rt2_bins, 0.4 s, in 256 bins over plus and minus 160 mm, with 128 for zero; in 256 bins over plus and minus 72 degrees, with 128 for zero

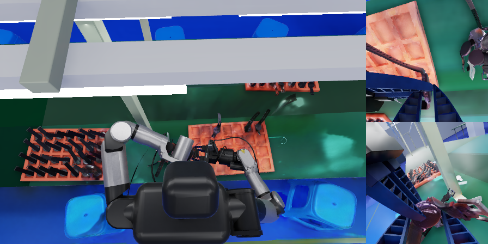R 279 -45 182, 18 98 -8, 88 -20 -43, 44. L 277 -37 195, 19 -11 -98, 16 98 -8, 16. Camera 28 -13 1344, 35 0 -94, -2 -100 -1

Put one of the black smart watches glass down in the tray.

0 128 128 128 128 128 128 255 128 129 129 128 128 128 178
